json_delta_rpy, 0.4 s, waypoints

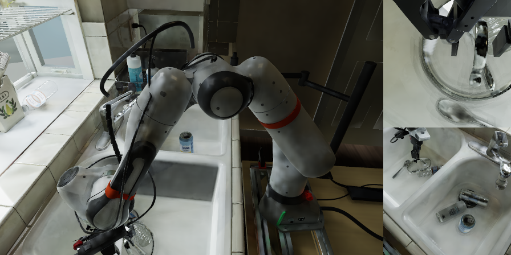R 520 187 -172, -29 1 -96, -82 -53 24, 48. Camera 247 604 657, 9 -80 -60, -99 -11 0

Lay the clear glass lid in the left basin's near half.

{"arm": {"position": {"x": -6.1, "y": -2.2, "z": -0.6}, "rotation": {"roll": 0.2, "pitch": -0.6, "yaw": -0.1}, "grip": 0.09}}
